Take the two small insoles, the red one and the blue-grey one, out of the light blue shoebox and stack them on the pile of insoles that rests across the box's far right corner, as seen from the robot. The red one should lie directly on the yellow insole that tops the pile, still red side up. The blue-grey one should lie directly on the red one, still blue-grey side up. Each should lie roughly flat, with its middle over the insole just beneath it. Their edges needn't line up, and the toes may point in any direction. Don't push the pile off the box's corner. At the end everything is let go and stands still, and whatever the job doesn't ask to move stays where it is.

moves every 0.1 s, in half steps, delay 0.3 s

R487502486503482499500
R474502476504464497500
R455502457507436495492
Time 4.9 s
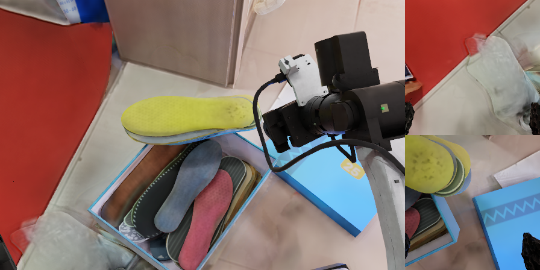C562 R539651339477587544589500546094 L415654278478588542588500547094

R439496440511416497492
R426498424513400496490
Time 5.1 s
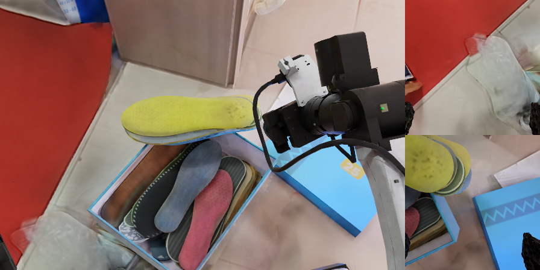C562 R539653338477587543587499549094 L415654278478588542588500547094

R425500414513394497494
R425502410513390497492
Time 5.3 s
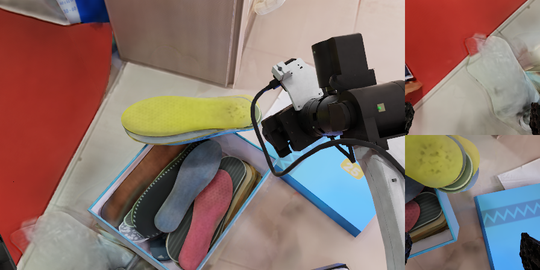C562 R535653336472587540578496563087 L415654278478588542588500547094

R426504408511390497494
R428508407513390497492
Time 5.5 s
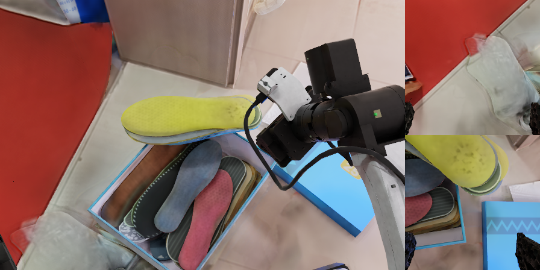C562 R530653332464586536560492579082 L415654278478588542588500547094

R430510408514390498495
R435516408515390501493
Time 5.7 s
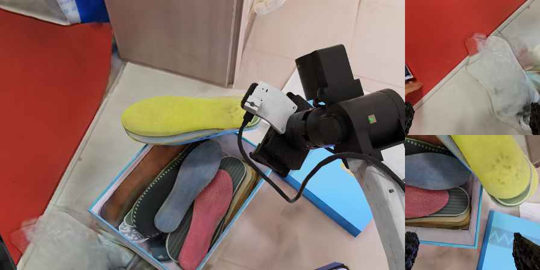C562 R525654327458586528538488592077 L415654278478588542588500547094

R435516411515392501495
R437522412513392500494
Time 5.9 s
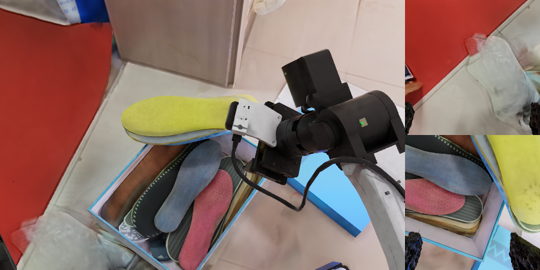C562 R519655322453586520513484598072 L415654278478588542588500547094

R438526415514392498500
R444546420510394494500
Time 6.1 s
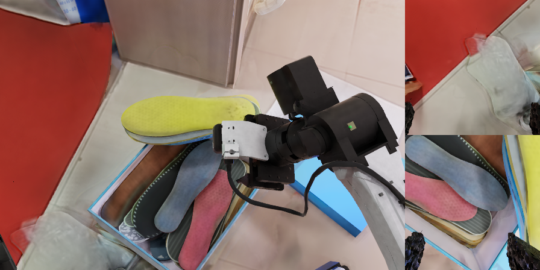C562 R514656317450586512487479597068 L415654278478588542588500547094

R449558424507394490500
R457584431497398483500
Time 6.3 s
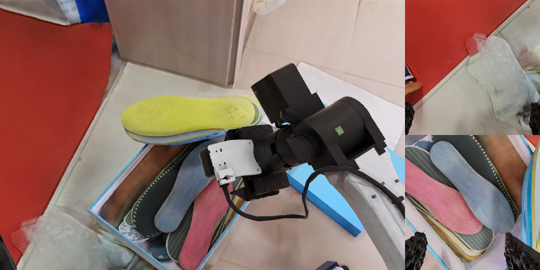C562 R509658312449586504462473589065 L415654278478588542588500547094

R463604436491400478500
R480612447480422474500
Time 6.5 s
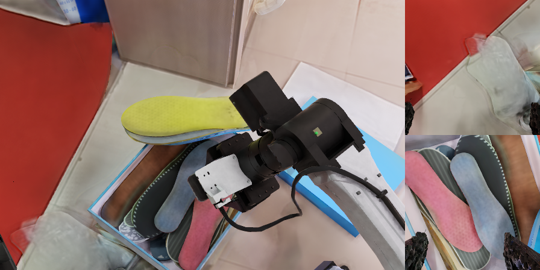C562 R505662308452588494440473575065 L415654278478588542588500547094

R497608458474444471500
R506566471480468481500
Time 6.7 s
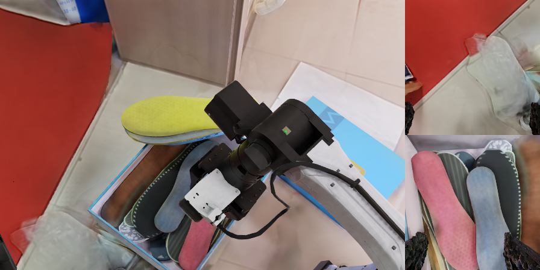C562 R501670304461590482422478558065 L415654278478588542588500547094

R507528477489480490500
R507504481495488497500
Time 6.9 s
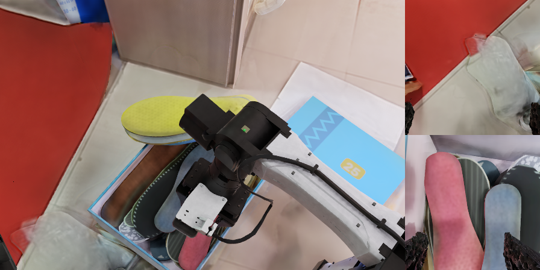C562 R499680301472592471412488546065 L415654278478588542588500547094

R507498481495490497500
R509498482495492497500
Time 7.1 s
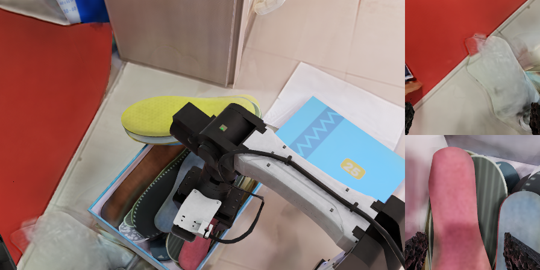C562 R499684301476592468410492542065 L415654278478588542588500547094

R509498482493494496500
R509498482493496496500
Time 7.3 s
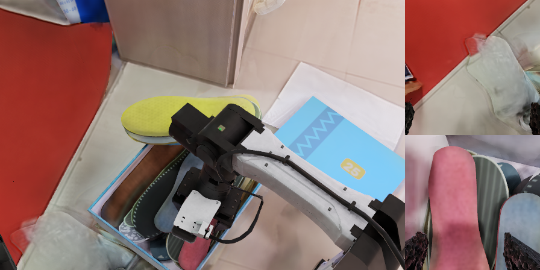C562 R499684301476592468409491541065 L415654278478588542588500547094

R509498482493498496500
R510498485493498496500
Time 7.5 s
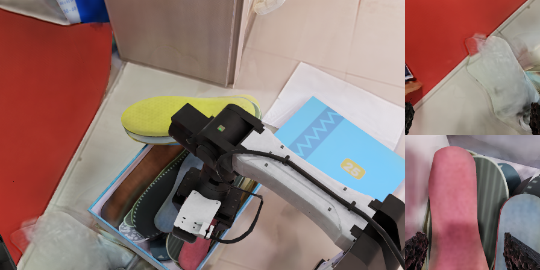C562 R499684301477592468409491539065 L415654278478588542588500547094

R508498488493500496500
R505498491
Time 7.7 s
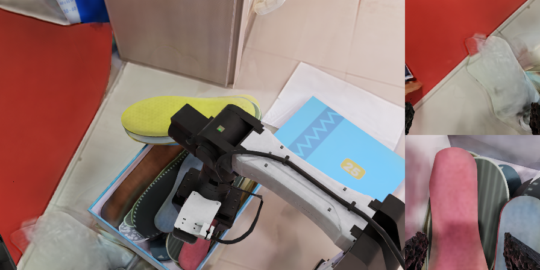C562 R499684300477592467408491538065 L415654278478588542588500547094

R501498494
R501498494
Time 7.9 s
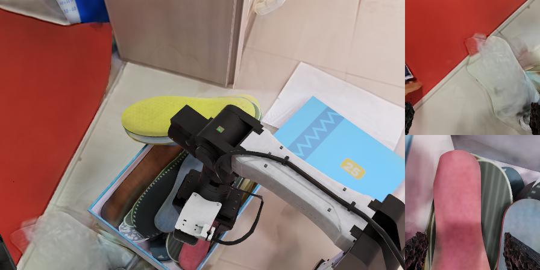C562 R500684299478592466408492538065 L415654278478588542588500547094

R501498494
R501498494
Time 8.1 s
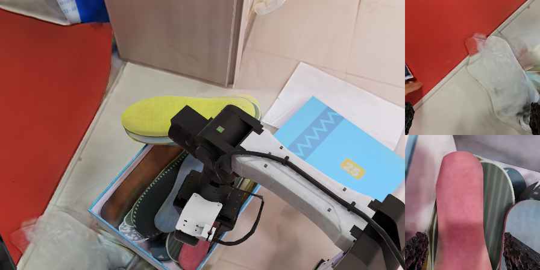C562 R500683299478591466408492538065 L415654278478588542588500547094

R502500496
R502500496
hold
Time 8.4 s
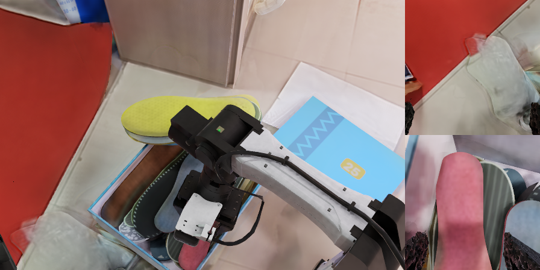C562 R500683299478591465408492538065 L415654278478588542588500547094

hold
R505512498495502493500
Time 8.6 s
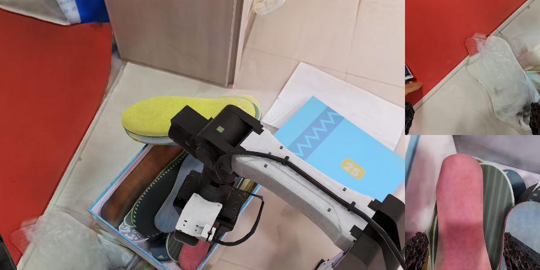C562 R500683299478591465408492538064 L415654278478588542588500547094

R507526499490504488500
R510538498489504483500
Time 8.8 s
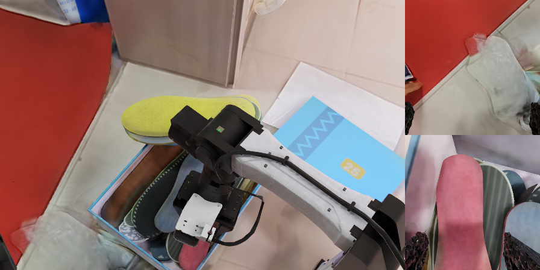C562 R500683299478591465408492538064 L415654278478588542588500547094

R509544500488504480500
R511542501489504481500
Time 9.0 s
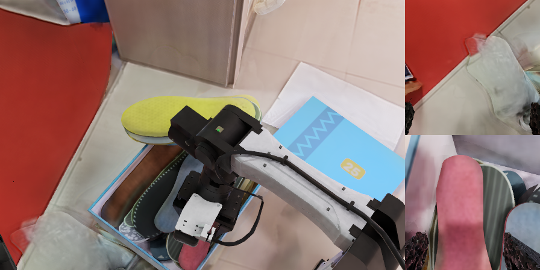C562 R500684298479591463408494538064 L415654278478588542588500547094

R511540501490502484500
R510530503495502488500
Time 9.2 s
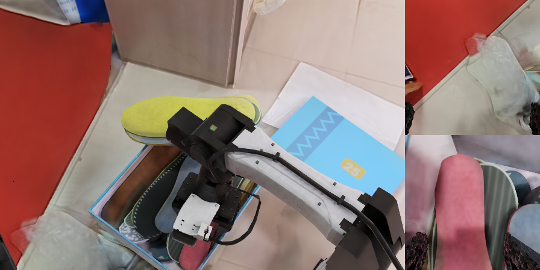C562 R500687298482590460408499539064 L415654278478588542588500547094

R510524503497500492500
R509518505499500493500
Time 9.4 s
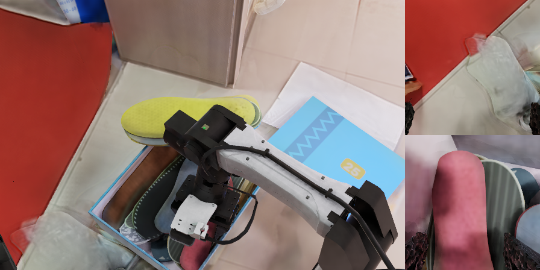C562 R500690298486589456408505539064 L415654278478588542588500547094

R509516505501500494500
R509516505501502494500
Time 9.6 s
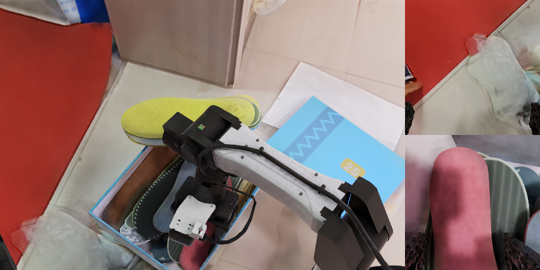C562 R500690298487588455408506539064 L415654278478588542588500547094

R509516505501502494500
R509516505501500494500
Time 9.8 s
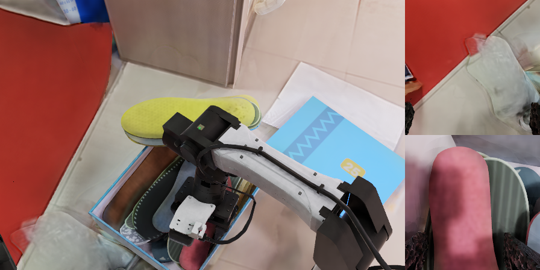C562 R500691298487588455408506539064 L415654278478588542588500547094

R508514506501500494500
R508514506503500495500
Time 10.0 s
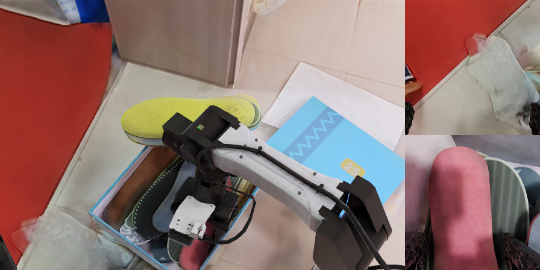C562 R500691297487588455408507539064 L415654278478588542588500547094

R508514506503500495500
R508512506503500495495
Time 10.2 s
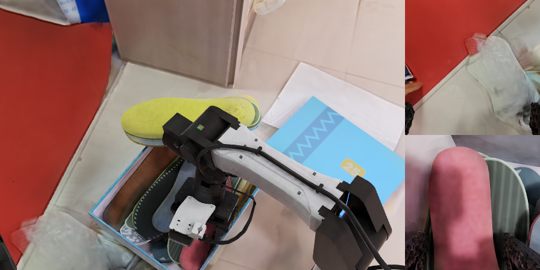C562 R500691297487588454408507539064 L415654278478588542588500547094

R508512506503500495495
R508512506503500495494
R508514506503500495494
R507512508503500495494
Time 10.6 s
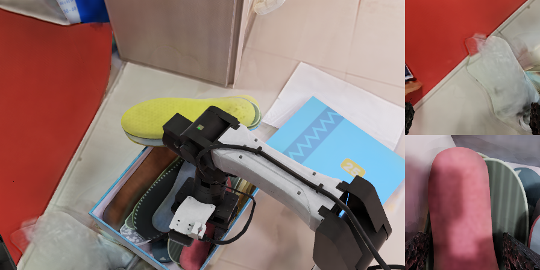C562 R500691297487588454408507539060 L415654278478588542588500547094

R505514507505500496494
R504512509505500496494
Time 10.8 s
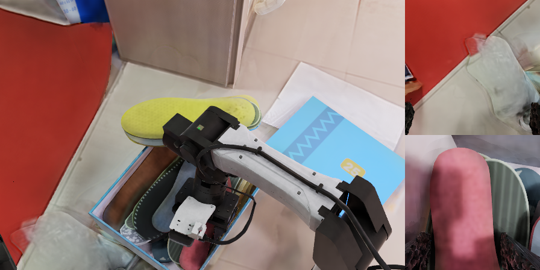C562 R500691297487588454408507539057 L415654278478588542588500547094

R503514508505500496494
R503514511505500496494
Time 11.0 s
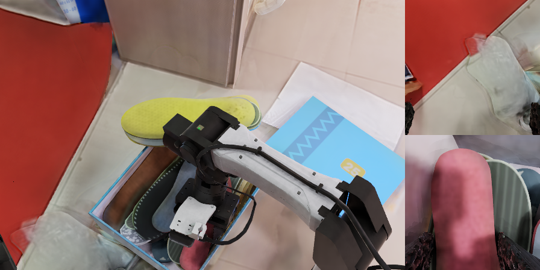C562 R500691297488588454408508539053 L415654278478588542588500547094

R502514510505500498494
R503514513505500498495
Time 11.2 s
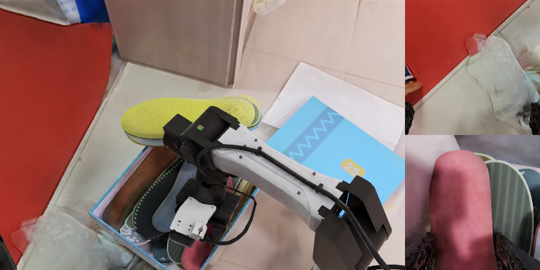C562 R501691297488588453408508539050 L415654278478588542588500547094

R501514512505500498507
R498502508509498500500
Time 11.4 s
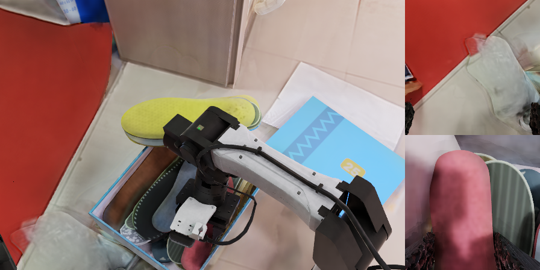C562 R501691297488588453408508539050 L415654278478588542588500547094

R493490505513494502500
R495488506512504499500
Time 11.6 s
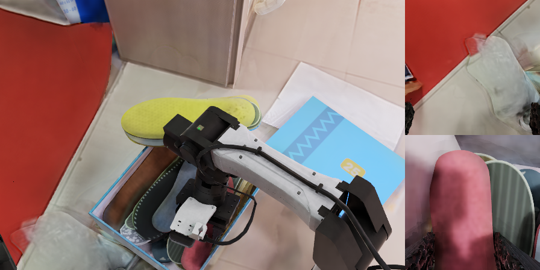C562 R501691297488588453408508539050 L415654278478588542588500547094

R495488509510512498500
R495484509509524496500
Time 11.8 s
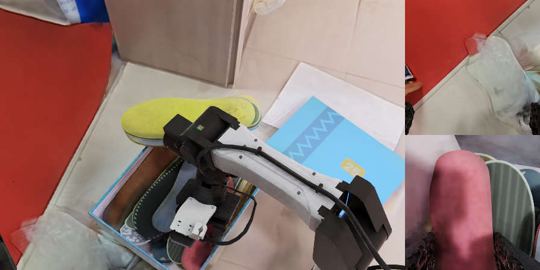C562 R501691297488588453408508539050 L415654278478588542588500547094

R495482509507534495500
R495474509509536496500
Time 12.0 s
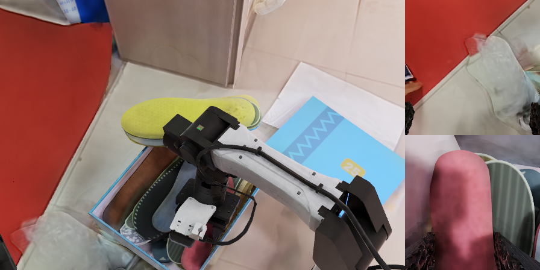C562 R501691297488588453409509541050 L415654278478588542588500547094

R495468509511534501500
R493444510515524514500
